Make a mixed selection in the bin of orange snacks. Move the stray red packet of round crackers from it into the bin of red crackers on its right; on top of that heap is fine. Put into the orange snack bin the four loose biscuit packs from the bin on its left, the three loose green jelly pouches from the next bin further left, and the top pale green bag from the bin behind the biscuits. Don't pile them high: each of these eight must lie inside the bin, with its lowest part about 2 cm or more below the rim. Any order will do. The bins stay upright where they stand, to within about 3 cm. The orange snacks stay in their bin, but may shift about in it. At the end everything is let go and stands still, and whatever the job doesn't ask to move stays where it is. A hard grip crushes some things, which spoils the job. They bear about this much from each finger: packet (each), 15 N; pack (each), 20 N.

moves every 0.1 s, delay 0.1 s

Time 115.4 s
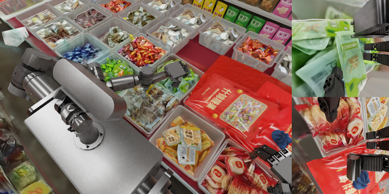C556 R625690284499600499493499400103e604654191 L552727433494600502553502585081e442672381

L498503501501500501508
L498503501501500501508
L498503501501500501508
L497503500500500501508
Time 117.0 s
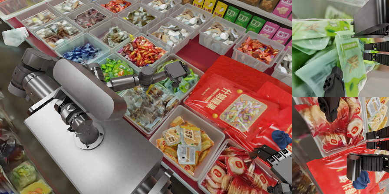C556 R625690284499600499493499400103e604654191 L553727433495600502553502585081e442672381

L497503501501500501508
L497503501501500501508
L498503501500500501508
L498504501500500501508
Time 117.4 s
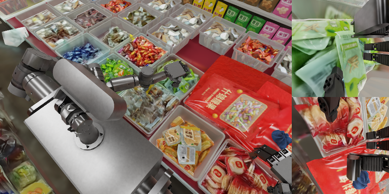C556 R625690284499600499493499400103e604654191 L553727433495600502553501584081e442672381

L498503501501500501508
L497503500501500502508
L497503500500500501508
L498503501500500500508
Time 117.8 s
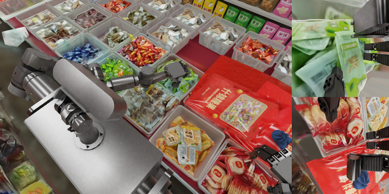C556 R625690284499600499493499400103e604654191 L552727433495600501553502585081e443672381

L498504501501500501508
L498503501501500502508
L497503501501500501508
L497503500500500501508
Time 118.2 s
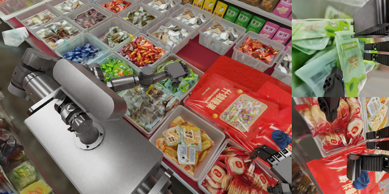C556 R625690284499600499493499400103e604654191 L553727433495600501553501584081e443672381

L497504501501500502508
L498503501500500501508
L498503501501500501508
L498503501501500501508
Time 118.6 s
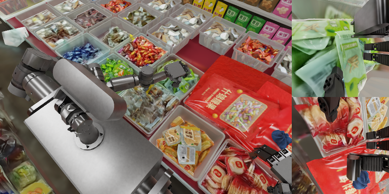C556 R625690284499600499493499400103e604654191 L553727433495600501554502584081e442672381

L497503501501500501508
L497503501500500501508
L497504500500500501508
L498503500501500501508
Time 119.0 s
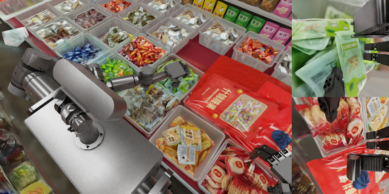C556 R625690284499600499493499400103e604654191 L553727433495600501554502584081e442672381

L498503501501500501508
L498503501500500501508
L497503501500500501508
L498504500501500502496
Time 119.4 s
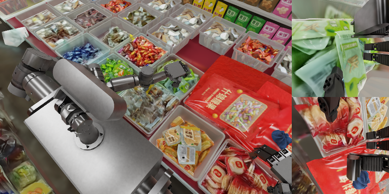C556 R625690284499600499493499400103e604654191 L553727433495600501554501584081e443672381

L498505499502500503500
L499505499502501502491
L492510501503501504493
L496503500503501502491
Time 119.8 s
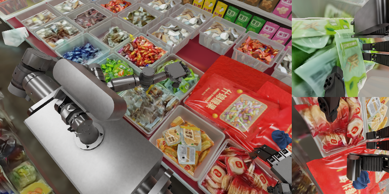C556 R625690284499600499493499400103e604654191 L553727432494600502554501584073e443672380

L497504500500500501491
L498504501501500502491
L498503502501500501491
L498503501501500501491
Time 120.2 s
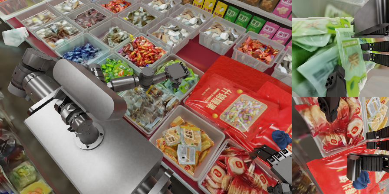C556 R625690284499600499493499400103e604654191 L553728432493600503555501583059e443672380

L497503501501500501491
L495504503501499502491
L498501501500500501491
L498501501500500501491
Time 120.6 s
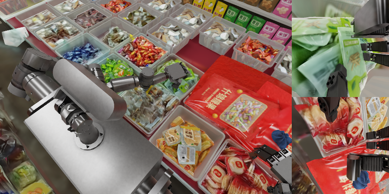C556 R625690284499600499493499400103e604654191 L553728432493600503555501583054e443672380

L498502501501500501495
L498502501501500501495e502501495
L498502501501500501495
L499502500500500500505
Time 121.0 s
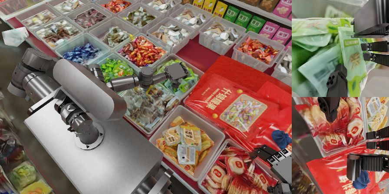C556 R625690284499600499493499400103e604654191 L552728432492600504555501583053e442673380

L498502501
L498502501e499498504
L499502501
L499501501
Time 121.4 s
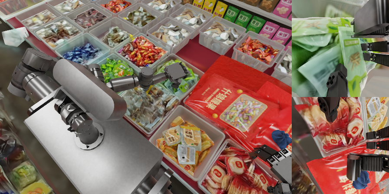C556 R625690284499600499493499400103e604654191 L552728432493600504555501583053e442673381

L498501501
L498501501
L499502501
L499502501
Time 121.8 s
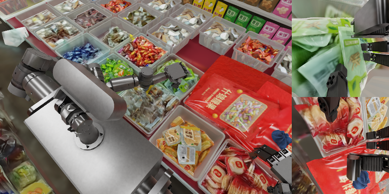C556 R625690284499600499493499400103e604654191 L552728432493600504555501583053e442672381

L498502501
L498502500
L499501500
L499502501
